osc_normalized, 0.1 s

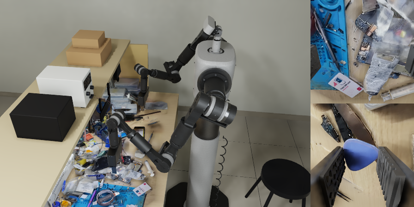R 448 -173 74, 6 2 -100, -9 -100 -3, 30. L 482 439 118, -1 2 -100, 0 -100 -2, 80. Camera 111 1552 1314, 12 -82 -56, -99 -14 0

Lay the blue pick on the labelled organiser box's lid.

[0.123, -0.049, -0.013, -0.004, -0.025, 0.165, 0.51, 0.000, 0.000, 0.000, 0.000, 0.000, 0.000, -1.00]
